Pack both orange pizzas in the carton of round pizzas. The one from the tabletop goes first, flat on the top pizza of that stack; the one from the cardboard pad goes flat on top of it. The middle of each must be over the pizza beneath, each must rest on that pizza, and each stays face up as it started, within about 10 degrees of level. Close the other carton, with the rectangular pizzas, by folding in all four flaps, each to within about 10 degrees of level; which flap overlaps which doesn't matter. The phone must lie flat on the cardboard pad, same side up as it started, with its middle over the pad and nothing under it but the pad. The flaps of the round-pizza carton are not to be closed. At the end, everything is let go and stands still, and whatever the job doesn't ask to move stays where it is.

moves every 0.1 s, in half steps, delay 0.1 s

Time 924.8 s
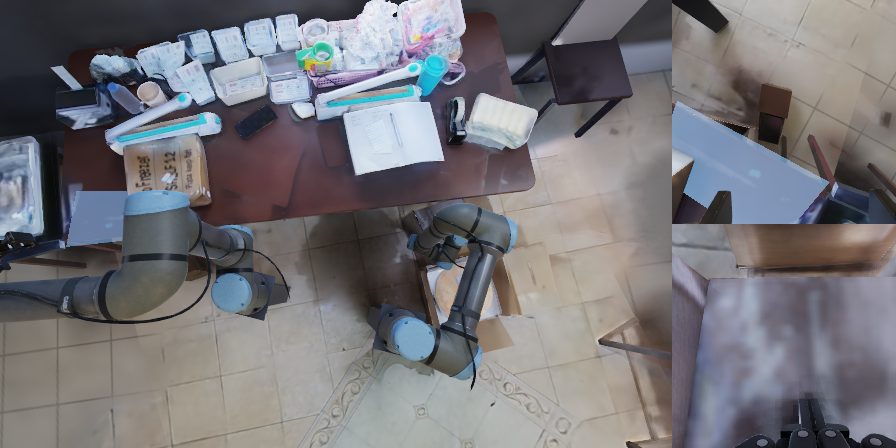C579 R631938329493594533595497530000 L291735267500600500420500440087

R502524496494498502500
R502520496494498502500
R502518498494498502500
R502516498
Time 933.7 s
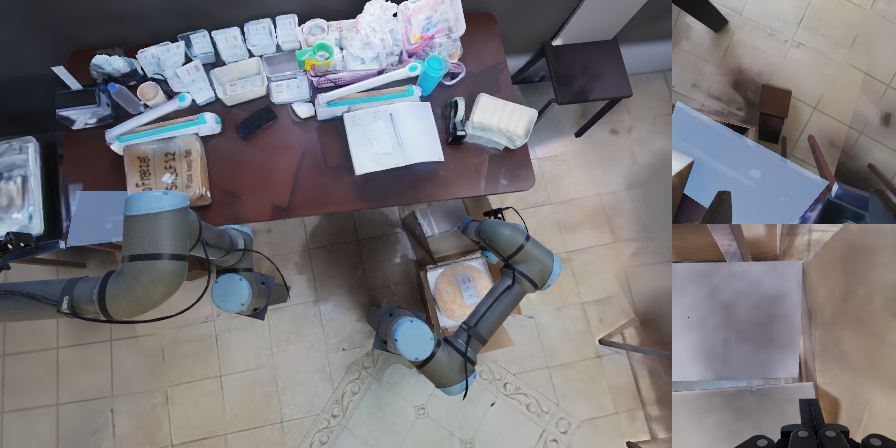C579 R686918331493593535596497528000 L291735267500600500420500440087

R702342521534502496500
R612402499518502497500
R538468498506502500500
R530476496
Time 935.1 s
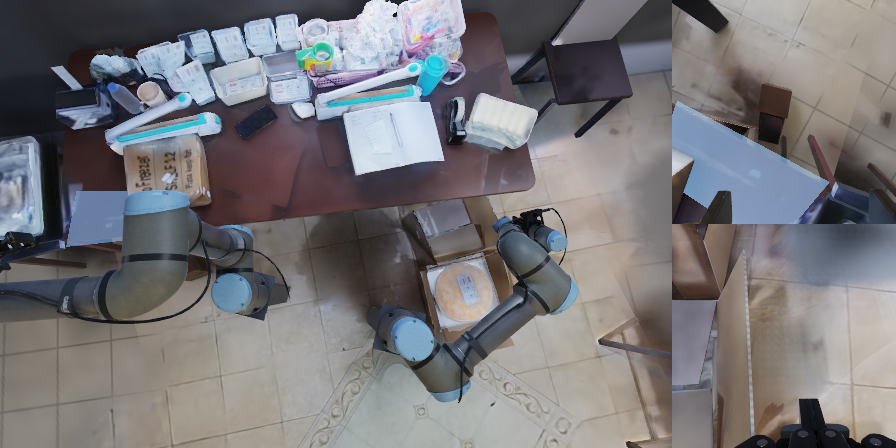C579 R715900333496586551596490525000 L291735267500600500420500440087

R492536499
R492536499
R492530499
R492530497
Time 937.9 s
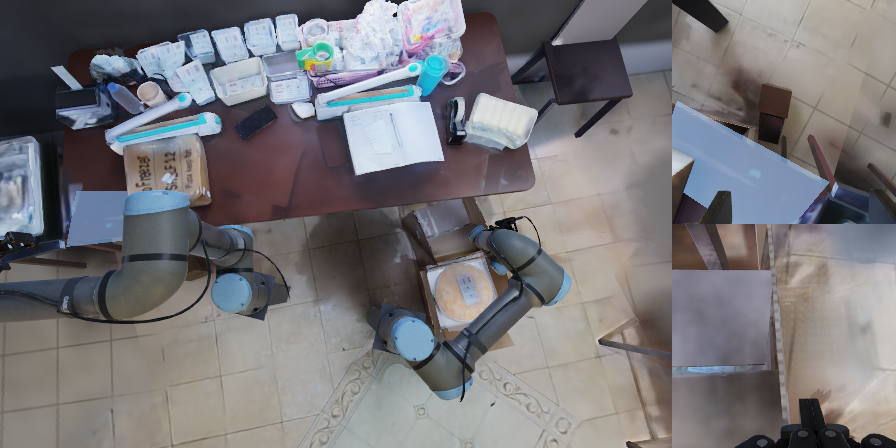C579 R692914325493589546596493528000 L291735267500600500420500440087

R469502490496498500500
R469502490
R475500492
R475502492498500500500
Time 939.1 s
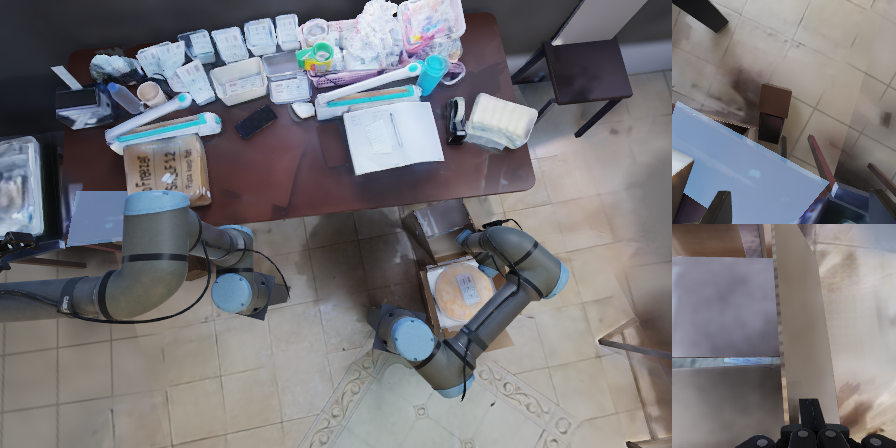C579 R678918320492591542595495530000 L291735267500600500420500440087

R477518489496500500500
R479520489
R477524489
R475528490496500502500
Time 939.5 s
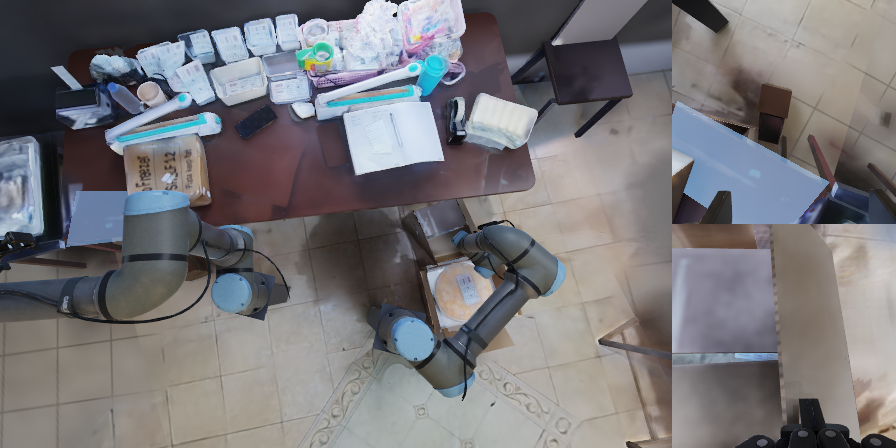C579 R675921318492591540595495530000 L291735267500600500420500440087

R475528490
R479522491
R482522493498498500500
R484526493
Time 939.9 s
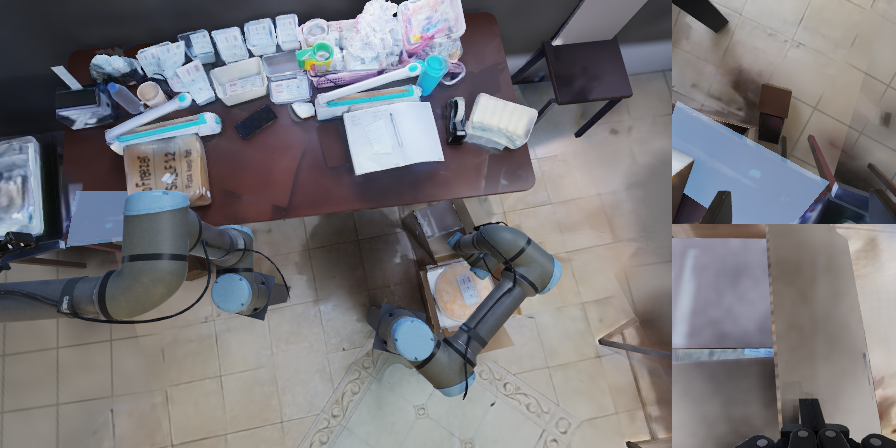C579 R671925317491592539595497530000 L291735267500600500420500440087

R483532491496498500500
R484532493
R486526495496500500500
R488528495
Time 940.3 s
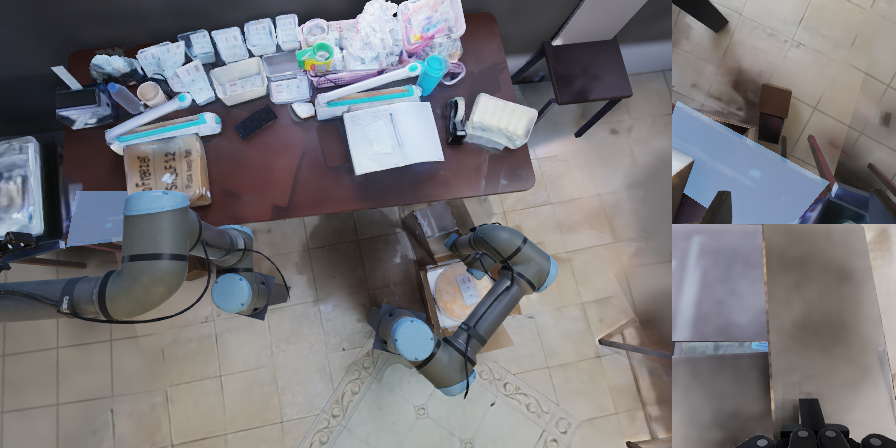C579 R669930316491592537595497531000 L291735267500600500420500440087

R490530495496500502500
R488536495
R490534497496498502500
R490528497
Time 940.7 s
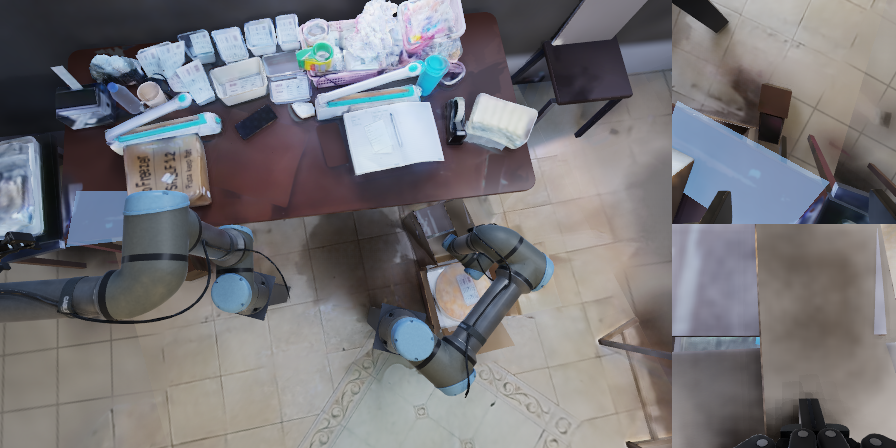C579 R667935315490593536595499531000 L291735267500600500420500440087

R494526496496498500500
R494526496
R494526496
R494524496496500500500
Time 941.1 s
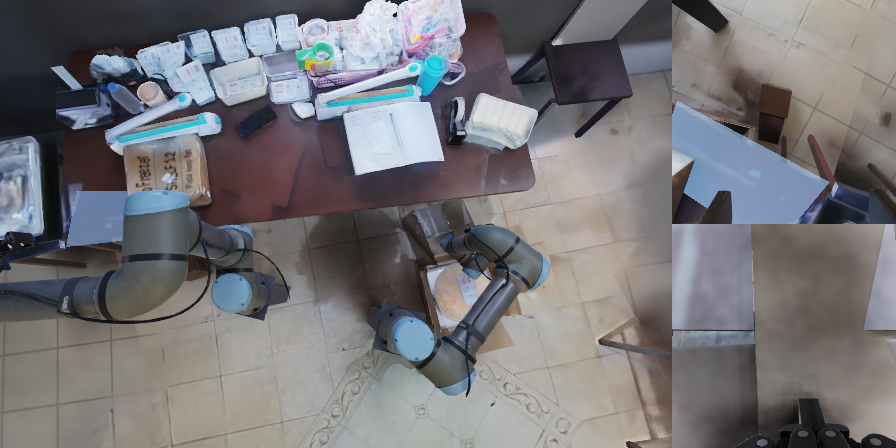C579 R666940315489593534595499532000 L291735267500600500420500440087

R496522498
R496520498
R496518496
R496516496
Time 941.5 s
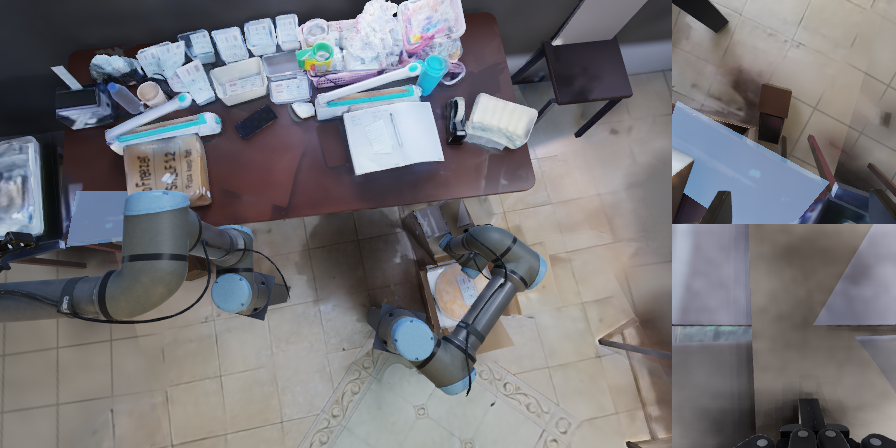C579 R666943315490594533595499532000 L291735267500600500420500440087

R498498498
R498482498
R498468500
R500470502
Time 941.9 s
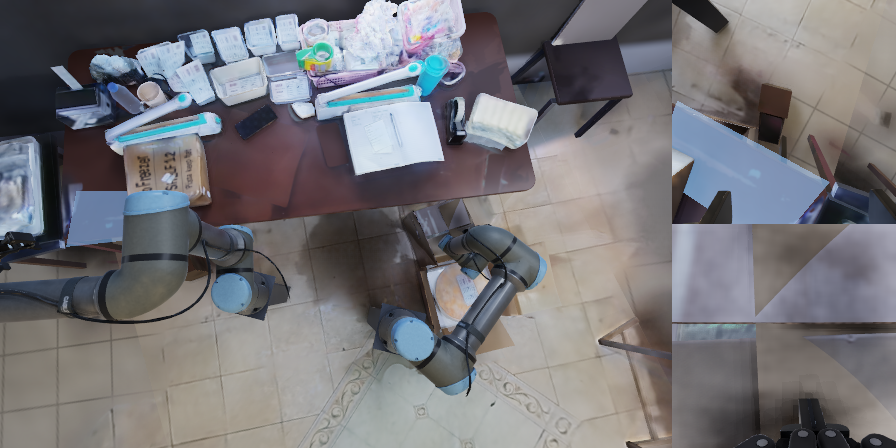C579 R665941314489594533595500532000 L291735267500600500420500440087

R500480502
R500492500
hold
hold
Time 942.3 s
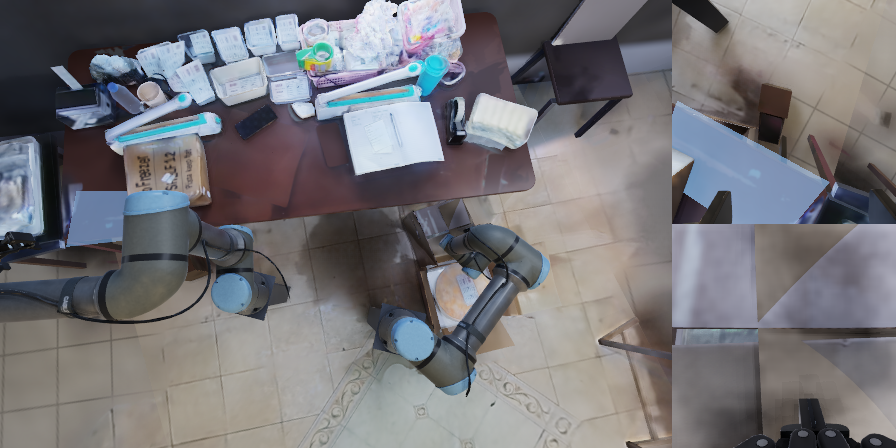C579 R665939315489594533595500532000 L291735267500600500420500440087

hold
R490494503
R462480508
R425460515498500500500
R389438517
R363418513
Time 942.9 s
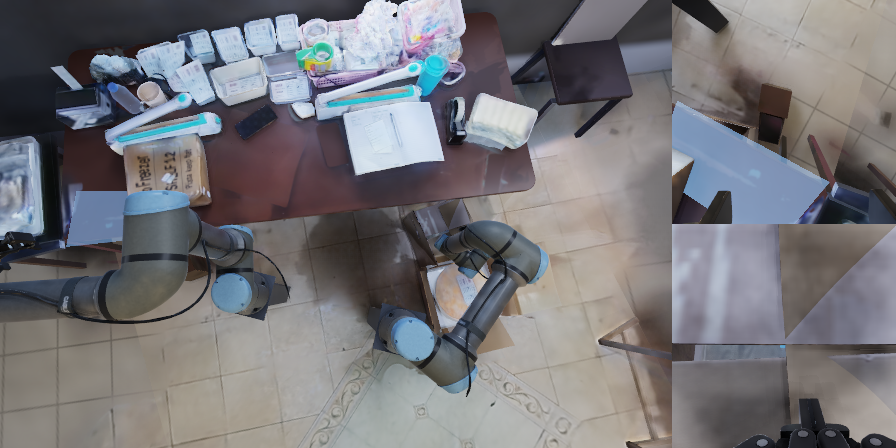C579 R654933317489594532595500532000 L291735267500600500420500440087

R344400502
R337386488
R340378476
R351376465
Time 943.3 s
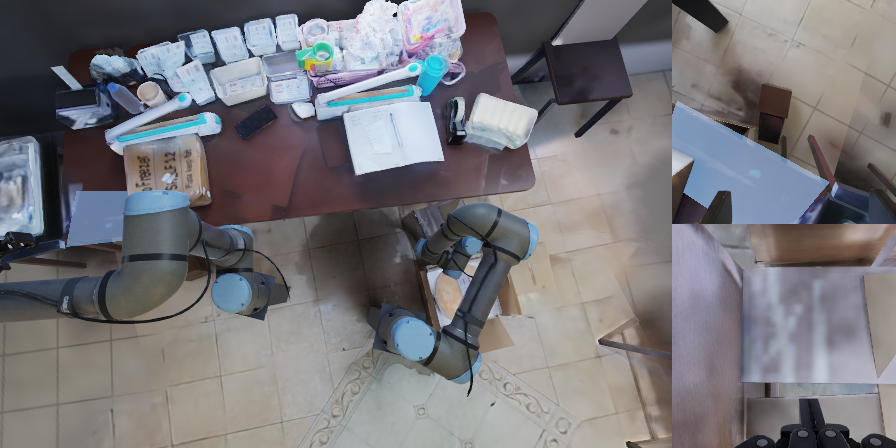C579 R624913315489594532595500532000 L291735267500600500420500440087

R371380460
R395394459
R424416465
R454446475
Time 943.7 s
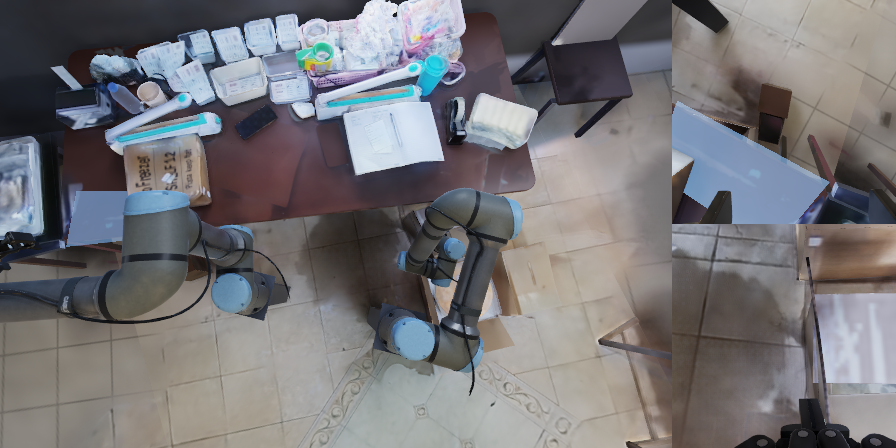C579 R604893308489594532595500532000 L291735267500600500420500440087

R481476489
R496494498
hold
hold
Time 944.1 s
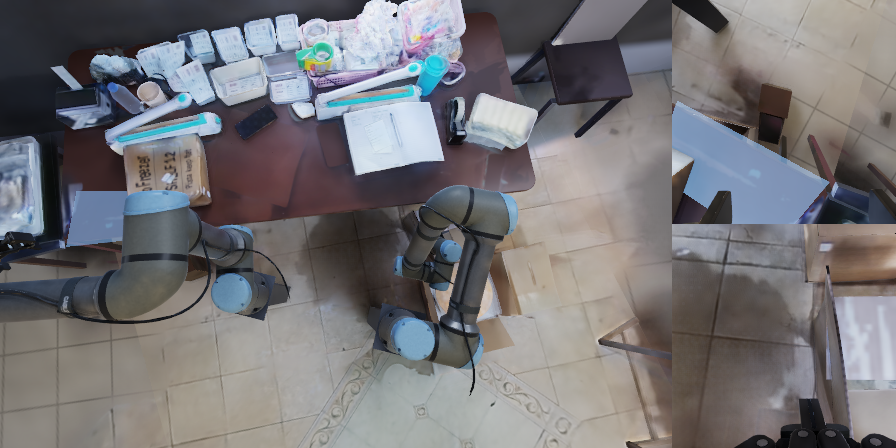C579 R601889306489594532595500532000 L291735267500600500420500440087

hold
R500512500
R502524502
R504534500
R504534500
R504530498
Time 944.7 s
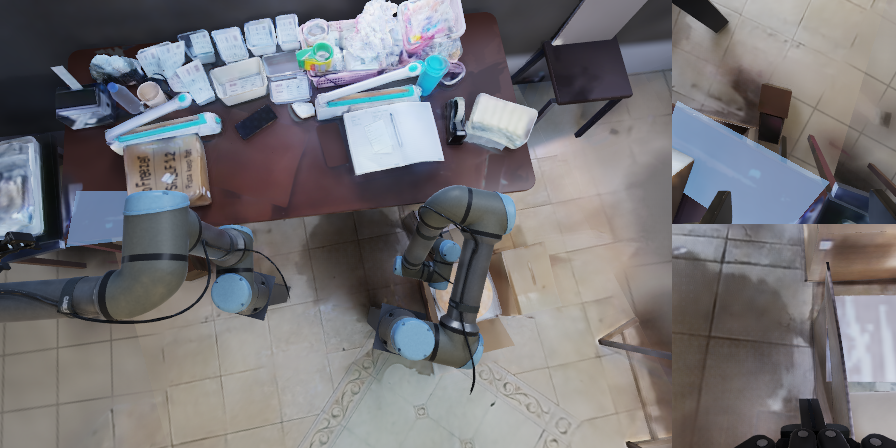C579 R602894307490594532595500532000 L291735267500600500420500440087

R504530498
R504530498
R504534498
R504534498
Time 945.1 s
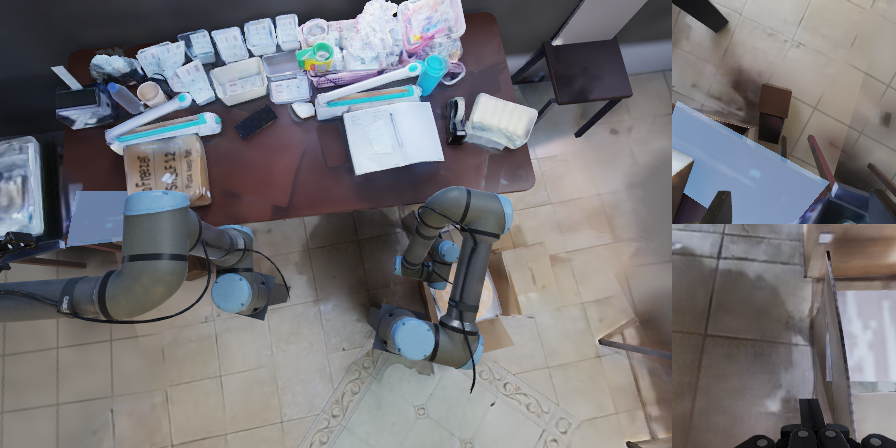C579 R603899307490594532595500532000 L291735267500600500420500440087

R504530498
R502528498
R502530498
R504534498
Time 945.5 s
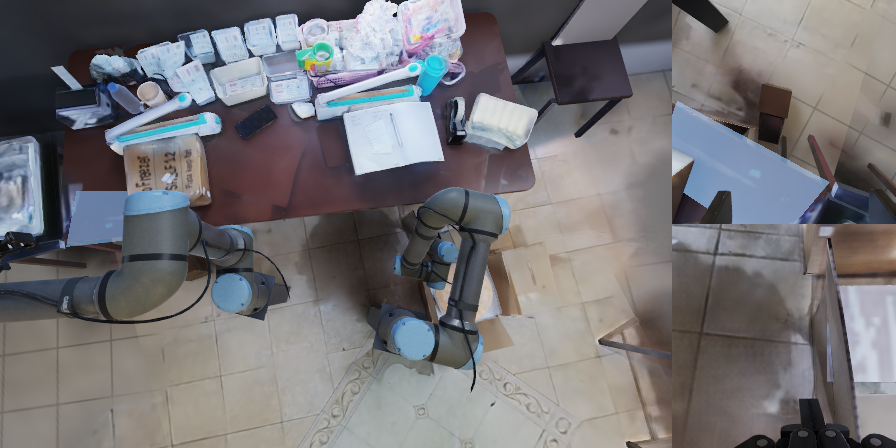C579 R603904307490594532595500532000 L291735267500600500420500440087

R504536498
R504528498
R504528498
R506530500
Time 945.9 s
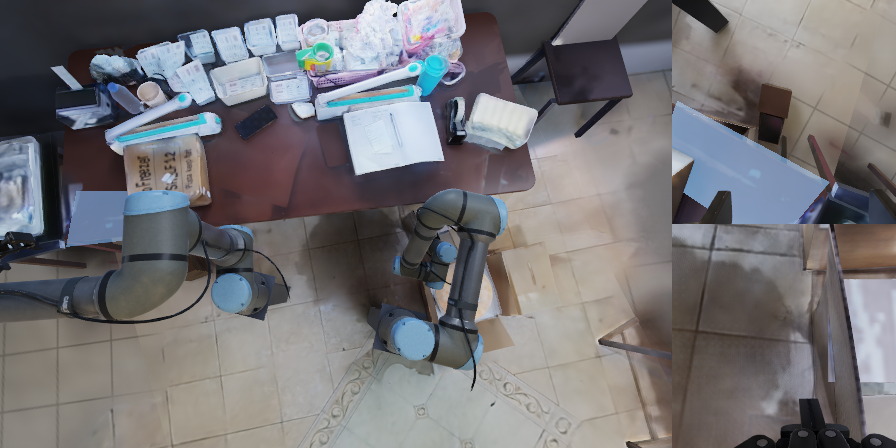C579 R604910308490594532595500532000 L291735267500600500420500440087

R508536497
R508534497
R516520501
R524508504
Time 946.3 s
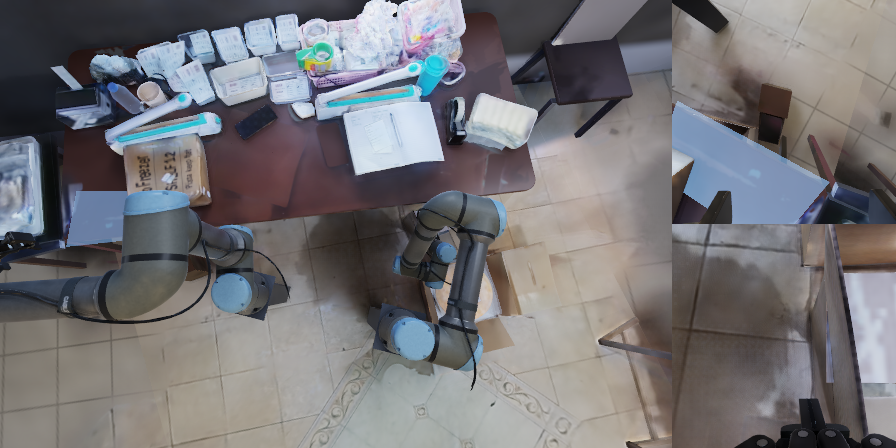C579 R606915308490594532595500532000 L291735267500600500420500440087

R530500506
R529498510
R529496510498500500500
R531494510
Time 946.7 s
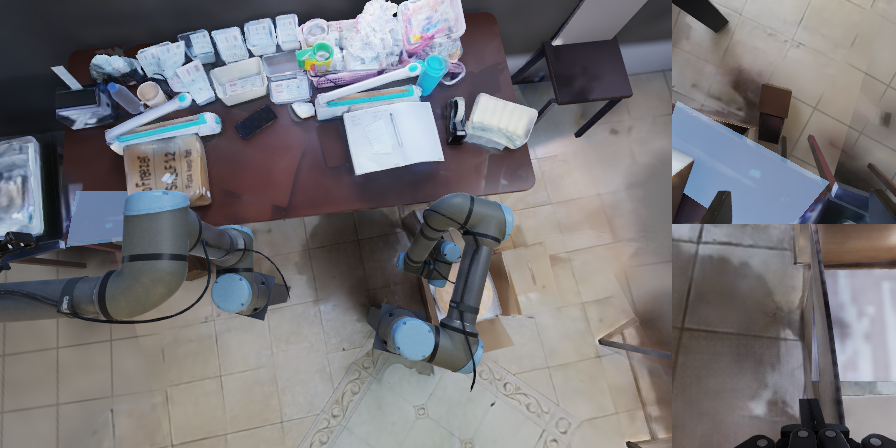C579 R611915309490594532595500532000 L291735267500600500420500440087

R531494510
R531496510
R525496508
R527498508498500500500
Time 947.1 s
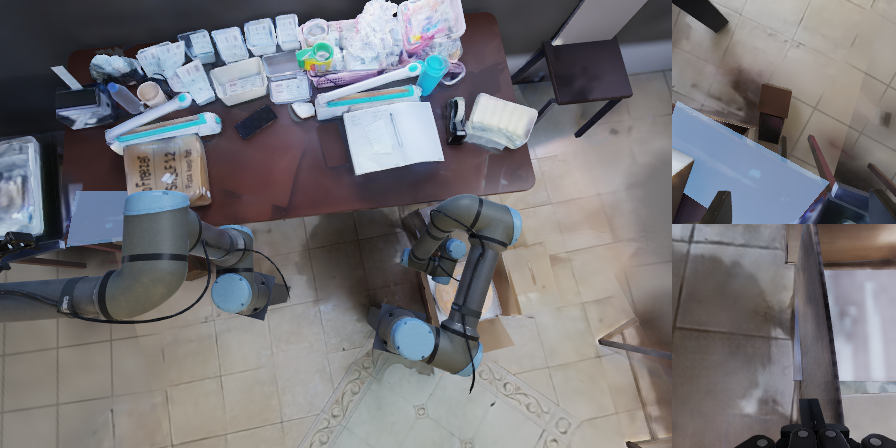C579 R616914311490595531595500532000 L291735267500600500420500440087

R527500508
R533502510
R531502510498500498500
R527502508
